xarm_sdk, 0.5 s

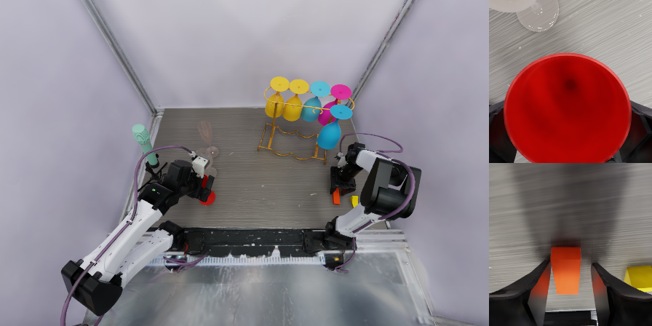R 210 -387 15, 0 1 -100, -16 -99 -1, 43. L 193 210 128, 57 -28 -77, -45 -90 -1, 81. Camera -112 13 855, 49 2 -87, 0 -100 -3
right.set_servo_cartesian([209.8, -387.3, 15.2, -179.6, 0.2, -9.4])
right.set_gripper_position(421)
left.set_servo_cartesian([192.8, 209.9, 127.8, -179.5, -39.4, -26.7])
left.set_gripper_position(789)

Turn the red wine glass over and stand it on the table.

right.set_servo_cartesian([212.1, -386.3, 16.4, -179.6, 1.2, -8.9])
right.set_gripper_position(429)
left.set_servo_cartesian([193.5, 209.6, 127.8, -179.5, -39.6, -26.7])
left.set_gripper_position(387)
